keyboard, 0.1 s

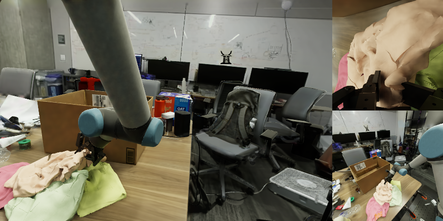R -308 362 579, -68 72 13, 71 69 -14, 19. Camera 456, 2 26 97, 100 -7 0

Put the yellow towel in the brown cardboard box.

> a5 r10 s3 k1 l4 x19
